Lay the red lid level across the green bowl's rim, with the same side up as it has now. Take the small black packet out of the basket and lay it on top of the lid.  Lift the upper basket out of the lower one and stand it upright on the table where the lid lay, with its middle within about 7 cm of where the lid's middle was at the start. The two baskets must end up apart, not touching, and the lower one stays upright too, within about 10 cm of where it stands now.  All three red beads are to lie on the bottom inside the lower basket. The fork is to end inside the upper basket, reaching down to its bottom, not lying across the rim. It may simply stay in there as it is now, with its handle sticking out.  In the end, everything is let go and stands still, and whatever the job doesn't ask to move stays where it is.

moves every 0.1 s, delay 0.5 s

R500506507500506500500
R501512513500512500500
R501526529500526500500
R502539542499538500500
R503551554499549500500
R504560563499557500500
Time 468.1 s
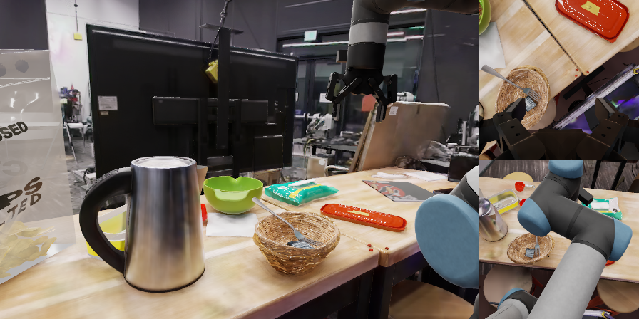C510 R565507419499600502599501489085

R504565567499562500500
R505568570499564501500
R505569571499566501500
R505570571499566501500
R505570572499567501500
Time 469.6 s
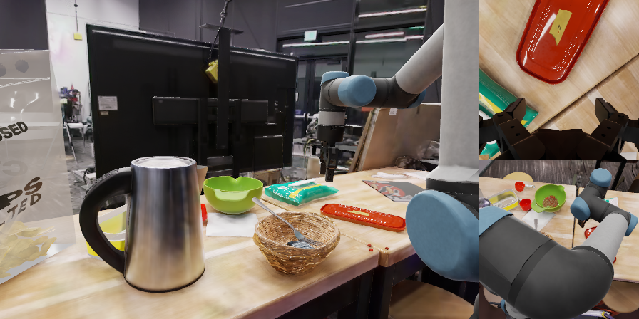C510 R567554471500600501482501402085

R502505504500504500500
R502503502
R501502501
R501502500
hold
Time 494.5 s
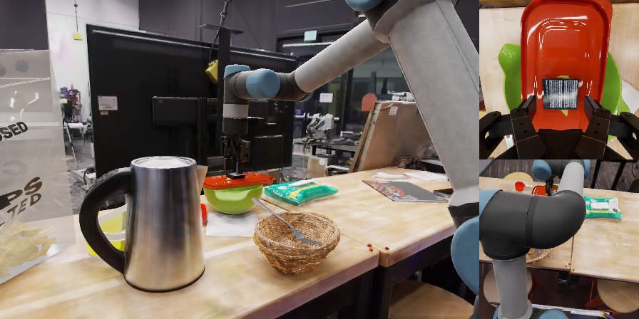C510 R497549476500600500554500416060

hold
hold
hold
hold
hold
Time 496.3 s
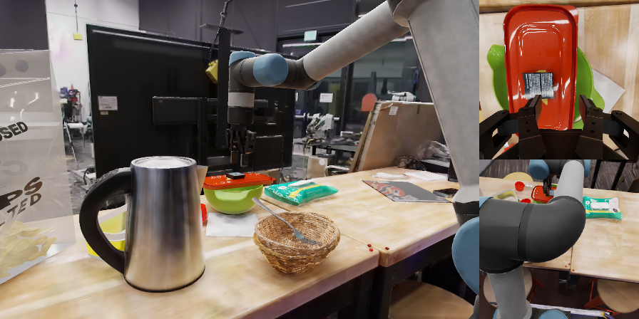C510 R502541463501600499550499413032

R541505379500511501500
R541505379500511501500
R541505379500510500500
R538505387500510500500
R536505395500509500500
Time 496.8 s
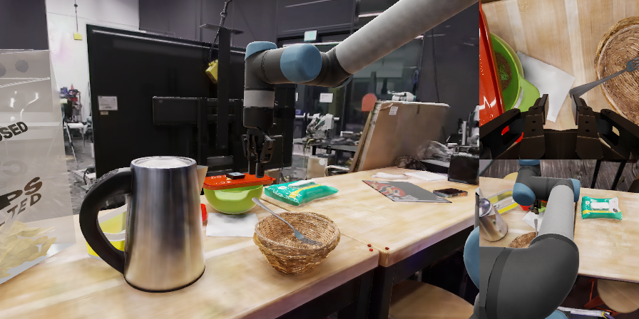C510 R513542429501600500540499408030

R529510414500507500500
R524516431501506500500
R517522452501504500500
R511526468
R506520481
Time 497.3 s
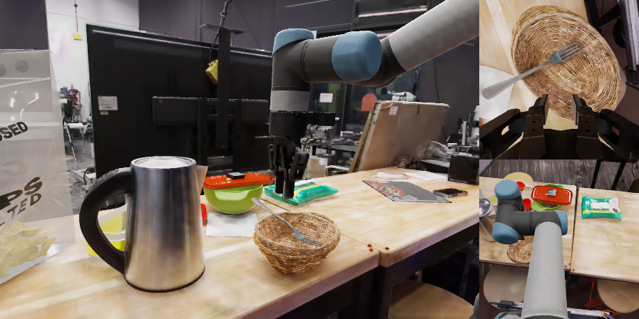C510 R524543397500600499530499405030

R503514490
R501507495
R500503497
R500501498
hold
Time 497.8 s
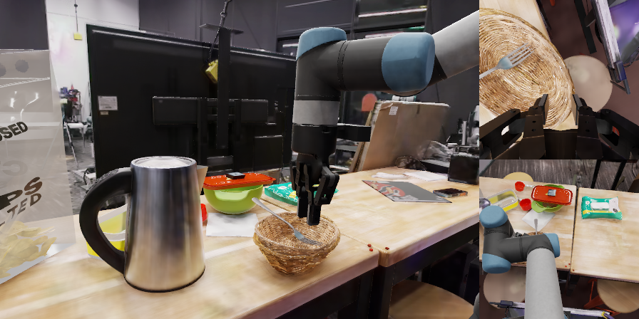C510 R531549377501600500524500403030

hold
hold
hold
hold
R501510500500499501500
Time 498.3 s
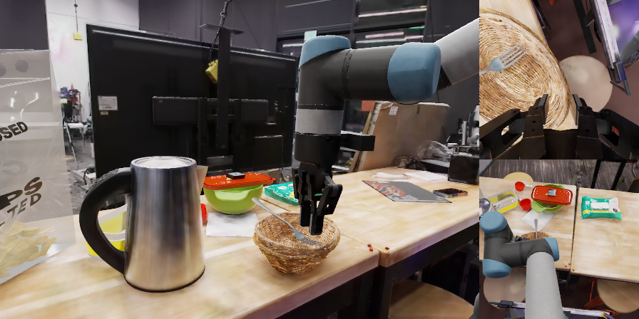C510 R531551376501600500524500403030

R502520500500498501500
R502528500
R503532500499497500500
R503526500
R502518500
R502511500
R501507501
R501505501
R501505501
R501504501
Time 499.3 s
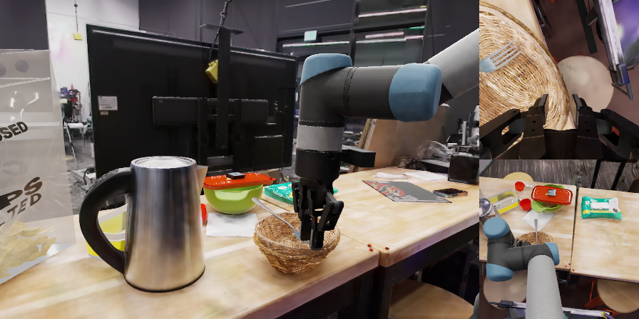C510 R532559375500600500527500404030

R500503501
R500502501500500500470
R500501501500500500470
R500500501500500500470
hold
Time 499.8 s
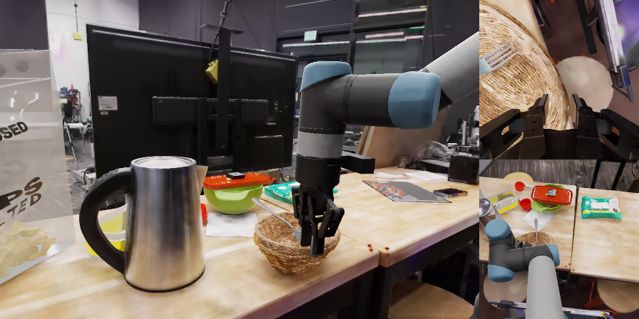C510 R532560375500600500528500404030

R501500501500501500483
R501500500500501500492
R501500500500501500492
R500500500500500500492
hold
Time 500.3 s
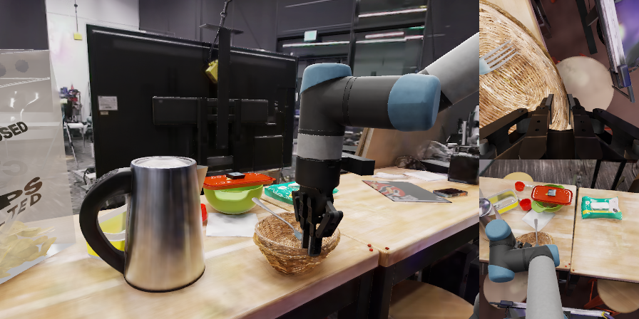C510 R532561375500600500528500404008

hold
R500499500506500502492
R500498500511500503492
R500496500519500505492
R500494500524500507492
R499491501527500508493
R499487501529500509493
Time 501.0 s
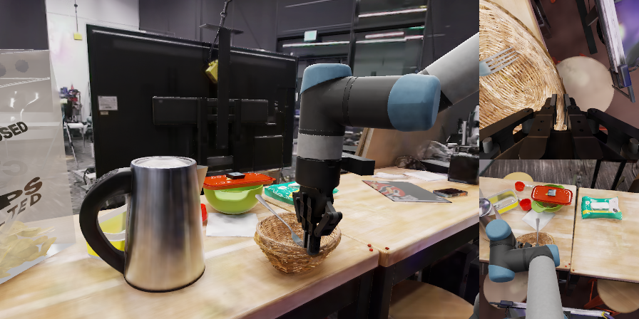C510 R532561375500600500527500404008

R498476504525500508494
R497466506522499507495
R498456513515499505500
R499449518510499503500
R504453529506500502496
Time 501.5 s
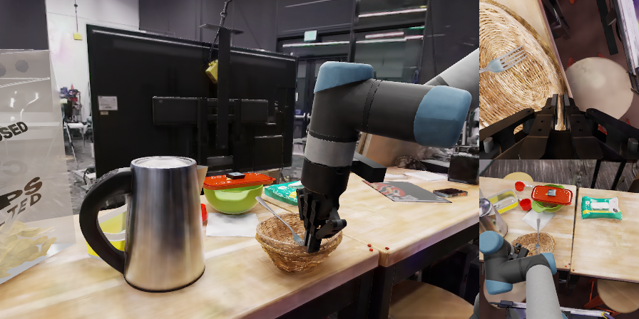C510 R532560376494597522526522406005

R509459537504500501496
R519470553503500501496
R527479566
R534486578
R540490585
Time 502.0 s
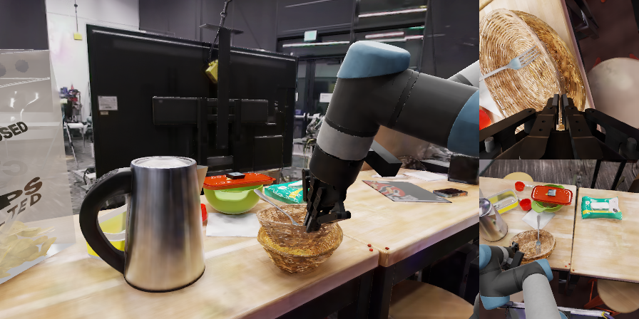C510 R532549379489592539525540412004

R548494586502500501496
R555496586
R565499581504500501496
R573501576504499501496
R582503567505499501496
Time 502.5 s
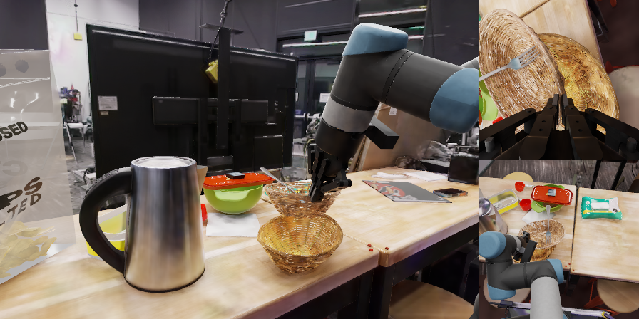C510 R538542395489591541524542413004

R588505560505499501496
R589510552505500501496
R589515547505500501496
R579526539505500501496
R569535533504500501496
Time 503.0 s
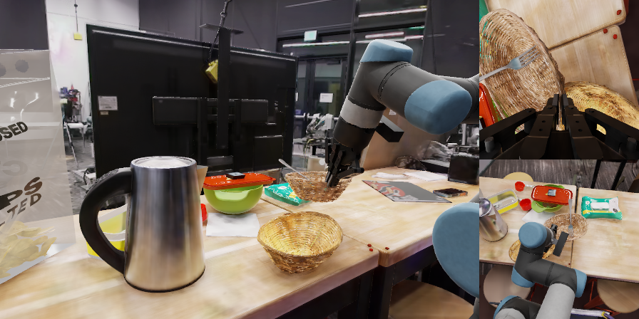C510 R555541420488590542524544413004

R553546525503500501496
R540555518
R527552512
R519546508
R512532505
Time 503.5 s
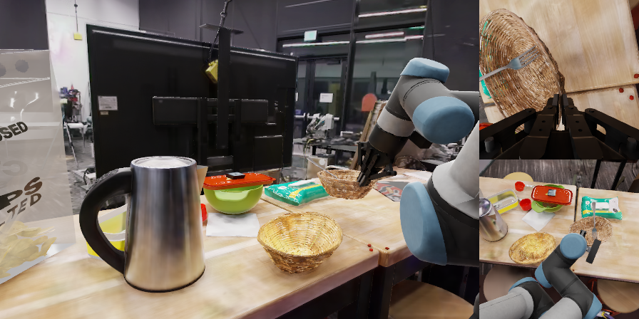C510 R581546435487588546524548415004

R509521503
R506513503
R504509502
R503506502501499500520
R502506501501499500520
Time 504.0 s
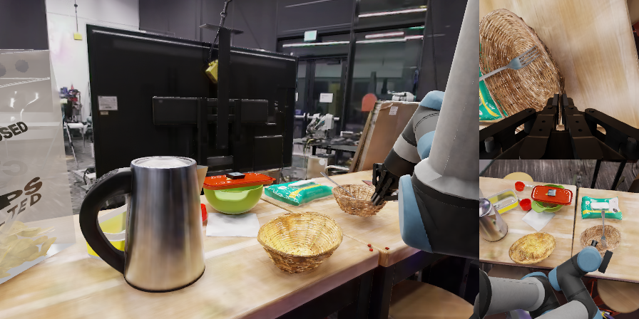C510 R594561441487587548523549416004

R501504501501499500520
R501502501500500500520
R500501501500500500510
hold
hold
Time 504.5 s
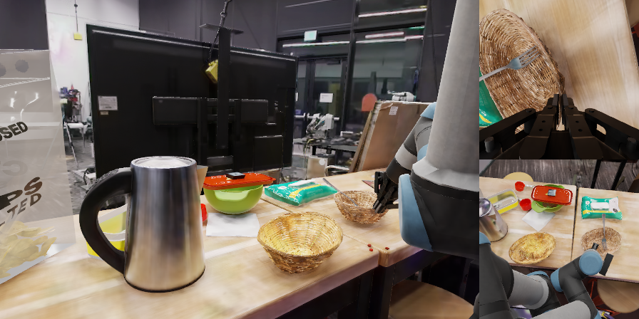C510 R595565441487587548523550416004

hold
hold
hold
R500499501500500500510
R500499500500500500510
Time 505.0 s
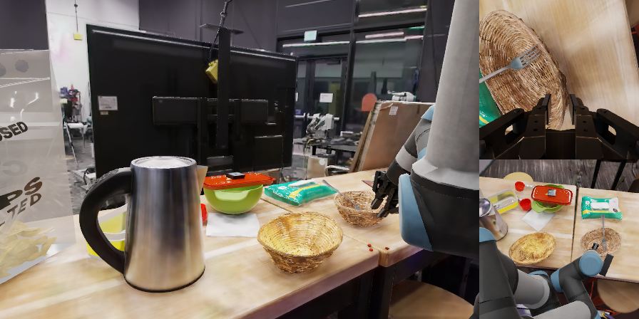C510 R596566441486587548523550416024

R500491498500500500510
R499482496500500500510
R497469489495500498500
R496458482490500497500
R494461472481500494500
R492466463473500492500
R491481456467500490500
R490493452464500489500
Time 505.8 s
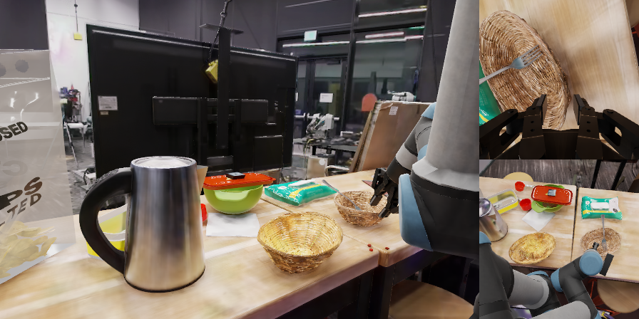C510 R596564441486587548523550416034

R490514452467500490500
R490531453471499491500
R491546459480499494500
R492556464487499496500
R494552471493500498500
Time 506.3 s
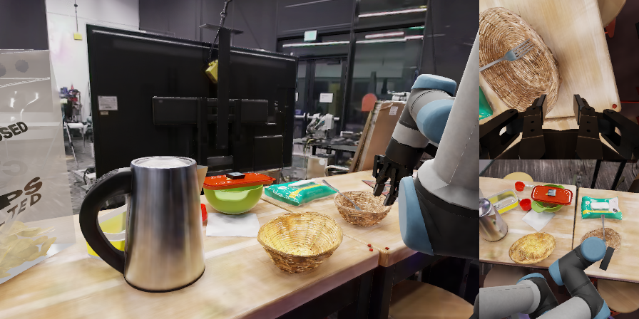C510 R594554433492596528525530408034

R495546476497500499500
R496533482
R497522487
R498515491
R499511493
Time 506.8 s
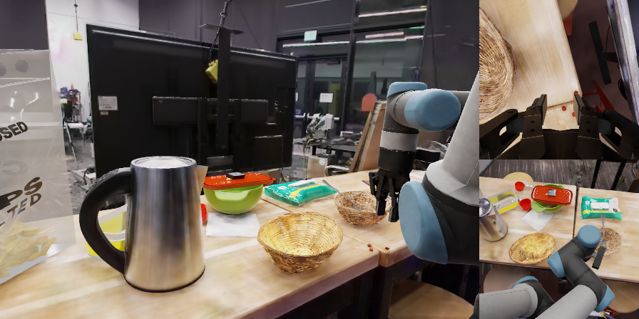C510 R591563421499600502527502404034

R499509494
R499508495
R499506496
R500504497
R500503497
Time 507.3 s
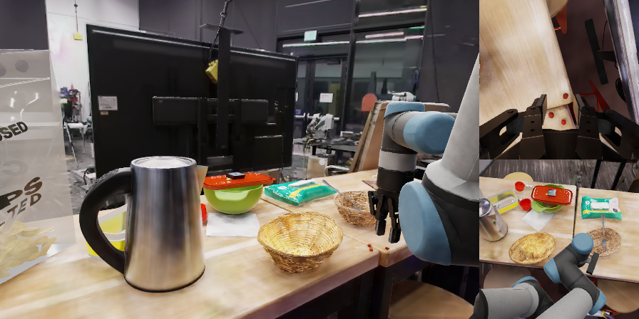C510 R589573416500600501527501404034

R500502498
R500502498
hold
hold
hold
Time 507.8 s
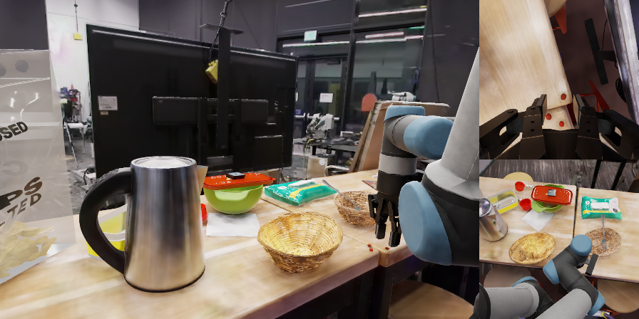C510 R589574415500600501527501404034

hold
hold
R501505500
R502511498
R501511498
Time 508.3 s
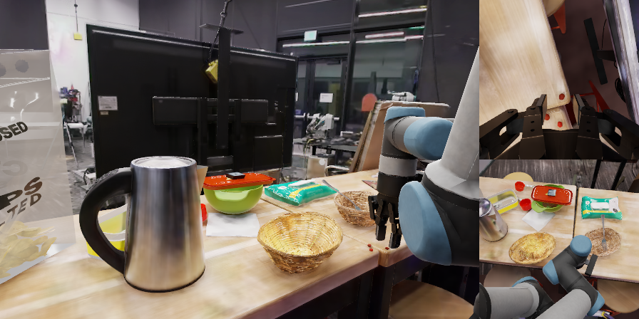C510 R589575414500600500527500404034

R501509498
R501505499
R500503500
hold
R500501500
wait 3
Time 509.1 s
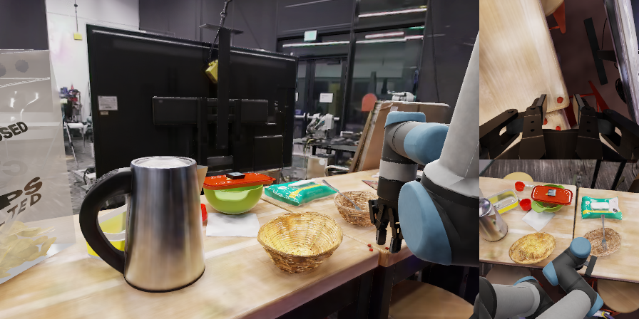C510 R589578414500600500527500404034

hold
R500500500500500500466
R500500500500500500466
R501500500500500500466
hold
R500500500500500500479
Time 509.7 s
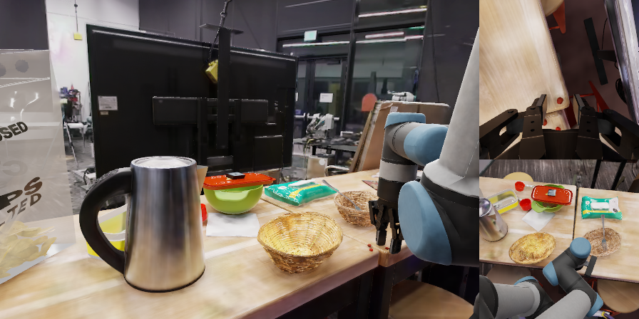C510 R589578414500600500527500404034

R500499500500500500493
R497489499500500500494
R494479498500500500494
R485457496500500500494
R477439494
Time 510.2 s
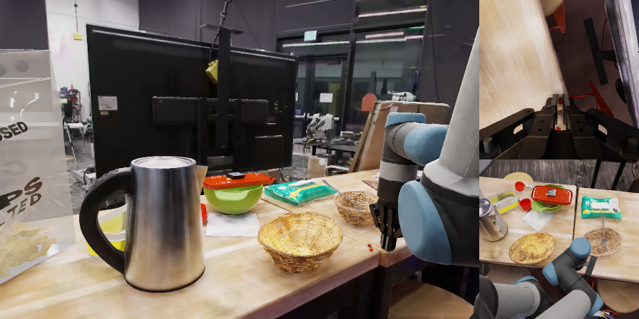C510 R590578414500600500527500404006

R462430489
R450427485
R431438478
R416449473
R402464469
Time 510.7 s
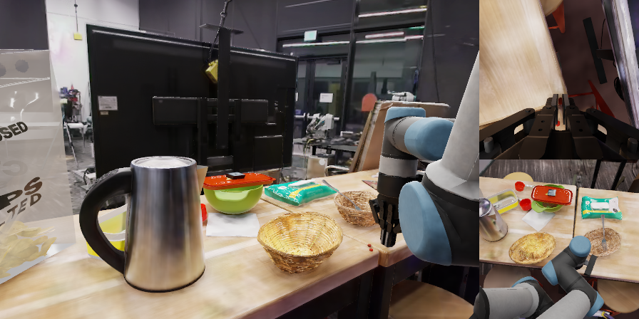C510 R588574413500600500527500404006

R393476466
R397490466
R403501468
R419520473
R433535478
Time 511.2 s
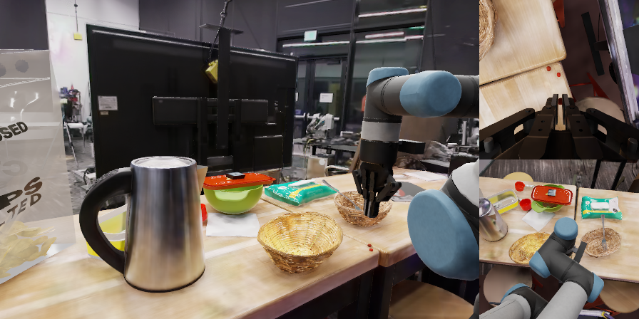C510 R572555409500600500527500404006

R451552484
R466564489
R478560492
R487553494
R492537496
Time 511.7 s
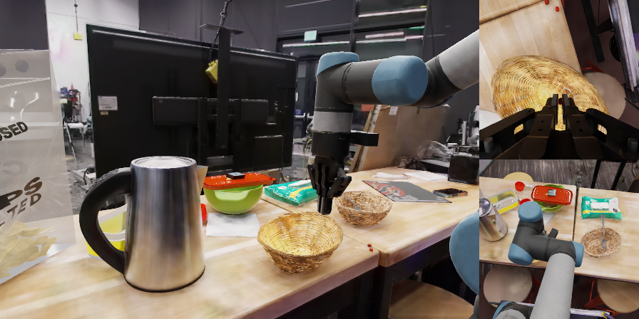C510 R541554400500600500527500404006

R496523497
R498513498
R499507498
R499503499
R499502499
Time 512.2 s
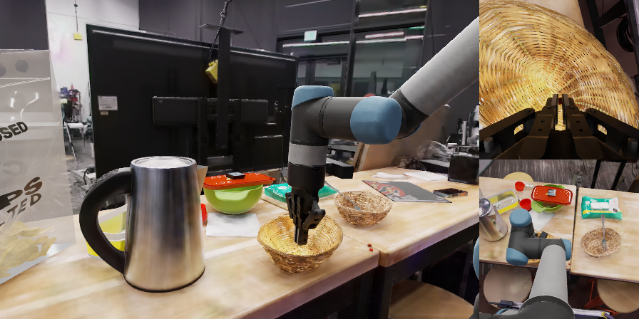C510 R533569397500600500527500404006

hold
hold
hold
hold
hold
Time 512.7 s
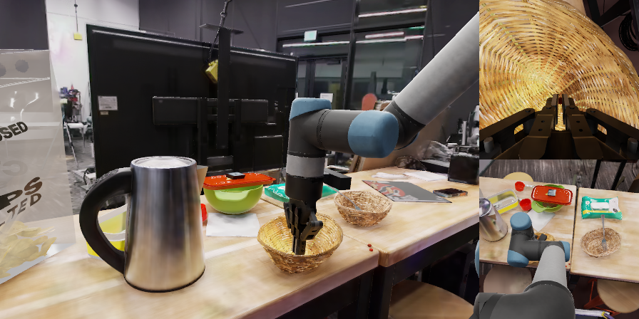C510 R532573397500600500527500404006

hold
R500491500
R500482500
R504472502500498500494
R508464504500496500494
R520466510500491500528
R531470515500486500528
R548476523500479500528
R563480529500473500528
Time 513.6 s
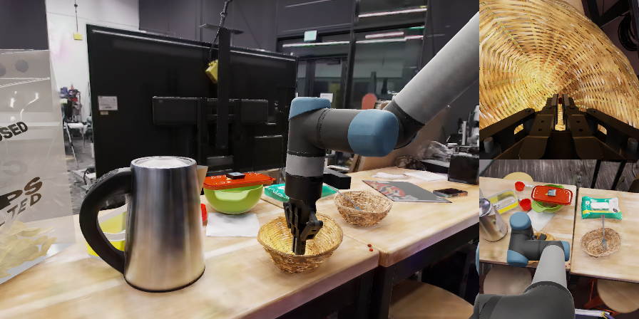C510 R532572396500600500527500404006

R574482533500468500518
R582484535500464500500
R584485535500464500500
R583486534500464500500
R574492530500469500500
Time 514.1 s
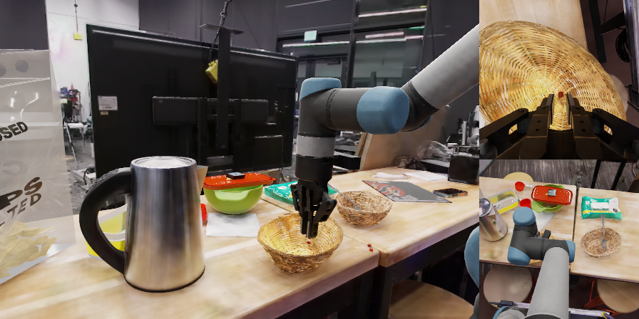C510 R541563400500600500541500409031

R565497526500474500500
R551511520500481500500
R540522515500486500500
R528537511500491500500
R520547508500495500500
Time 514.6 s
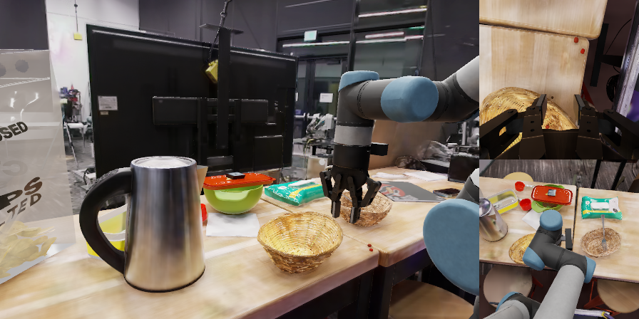C510 R562558410500600500568500427034

R514546505
R510541503
R507529502
R505519501
R504512501
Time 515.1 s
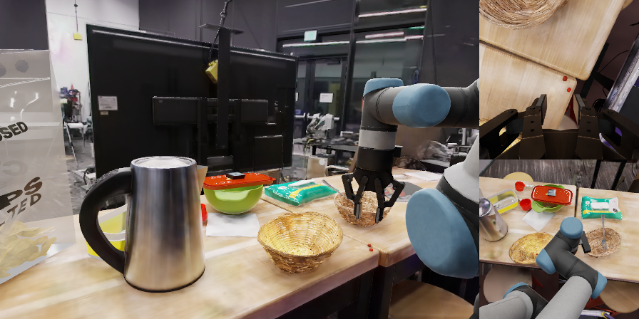C510 R577562416500600500582500442034

R503508501
R502507501
R502506501
R502504500
R501503500
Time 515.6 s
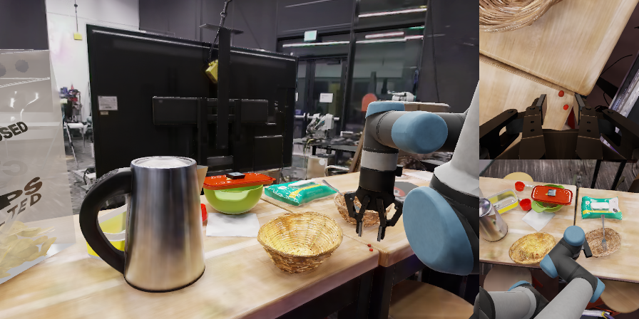C510 R580573417500600500583500444034

R501502500
hold
hold
hold
hold
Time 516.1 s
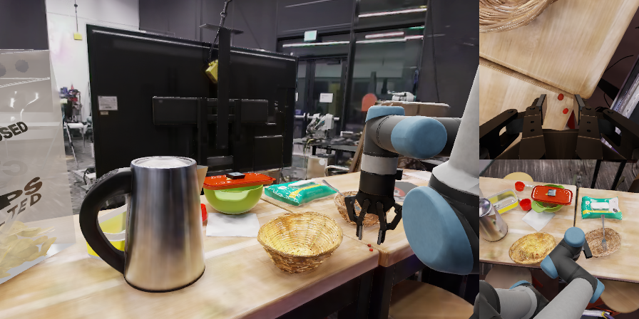C510 R580575417500600500583500444034

hold
R501505500
R501510500
R500510500
R500508500
R500505500
R500502500
R500501500
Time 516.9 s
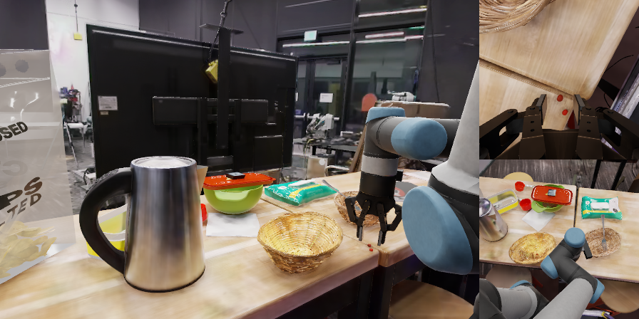C510 R580576417500600500582500443034

R500501500
hold
hold
hold
hold
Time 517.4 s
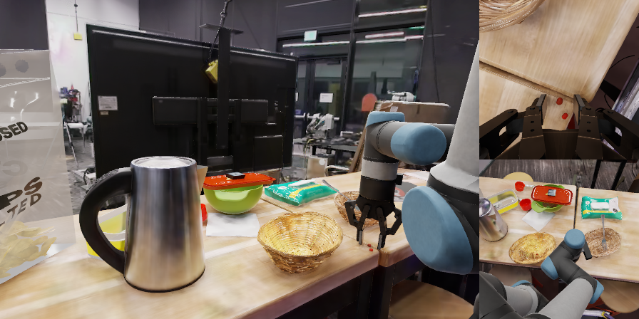C510 R581578417500600500582500443034

R500500500500500500466
R500500500500500500466
R500500500500500500466
hold
R500500500500500500479
R500499500500500500493
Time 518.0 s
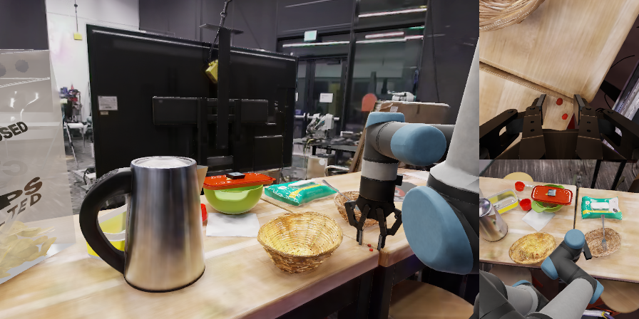C510 R581578417500600500582500443034

R497490499500500500493
R495481498500500500493
R488461496
R481444494
R469434489
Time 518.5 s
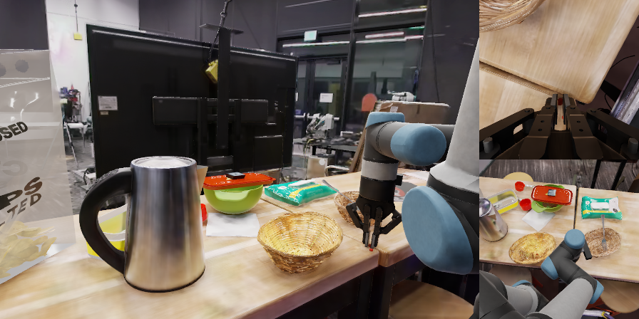C510 R581578417500600500582500443007

R458429485
R442436479
R430445474
R418460470
R410472467
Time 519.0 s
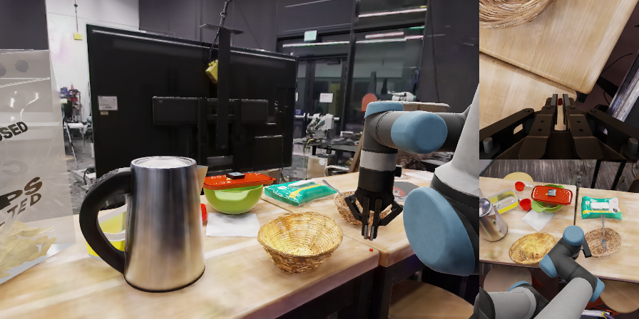C510 R578571416500600499582499443007

R414490468
R421504470
R435523475
R447538480
R462551485
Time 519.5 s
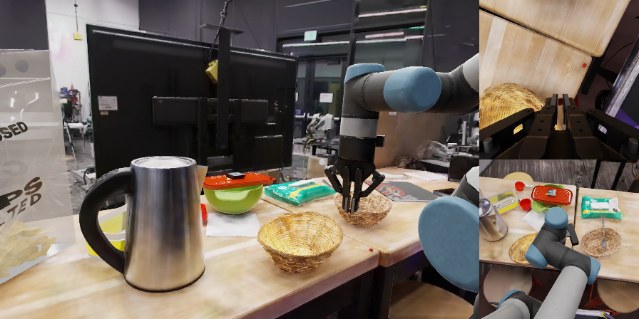C510 R561554410500600500582499443007

R473560490
R483556493
R489548495
R493533496
R496520497
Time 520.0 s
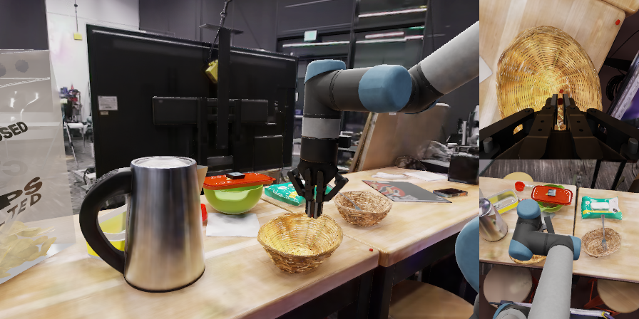C510 R539556403501600500582499443007

R497511497
R498505498
R499503498
R499501499
hold
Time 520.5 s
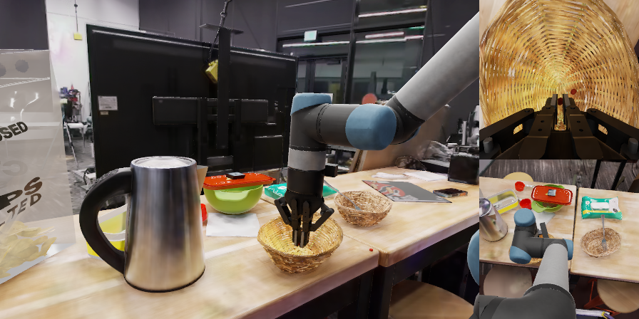C510 R534571401500600500582500443007

hold
hold
hold
hold
R500491500
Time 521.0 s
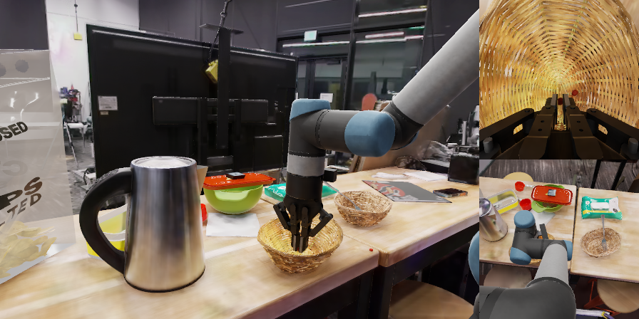C510 R533573401500600500582500443007

R500481500
R506471502
R511463504
R526465508500500501527
R539469511500500501527
R558475516500500501527
R574479520500500500527
R584481522500500500518
R590483522
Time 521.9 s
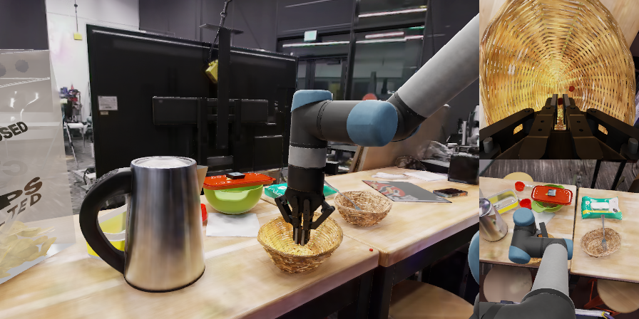C510 R534568400501600500582499443007

R583487520
R575492517
R560505514
R547517511
R534534507
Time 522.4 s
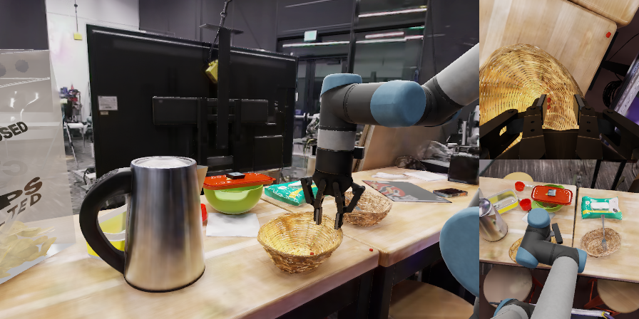C510 R552560405500600499583500444033

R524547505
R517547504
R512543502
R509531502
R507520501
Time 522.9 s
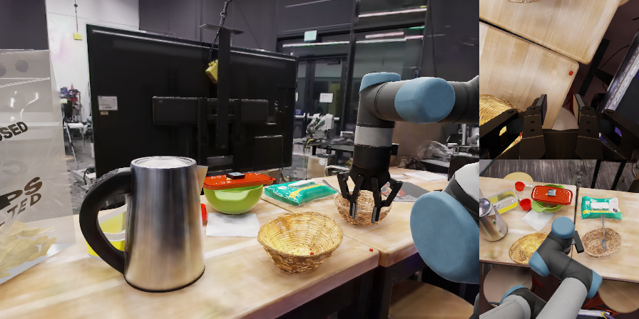C510 R572560410500600499583500444034

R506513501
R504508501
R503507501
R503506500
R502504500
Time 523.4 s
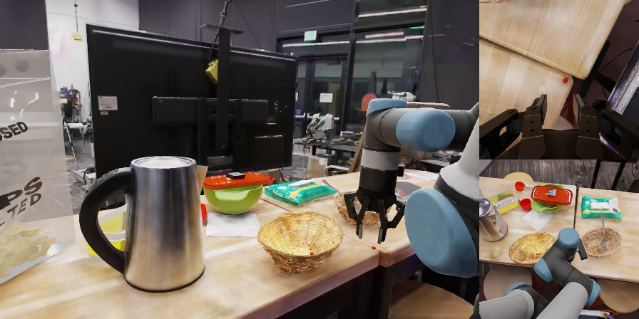C510 R577572411500600500583500444034

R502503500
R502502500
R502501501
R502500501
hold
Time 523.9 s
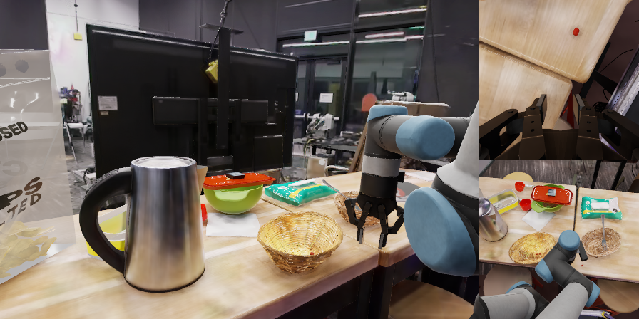C510 R578575411500600500583500444034

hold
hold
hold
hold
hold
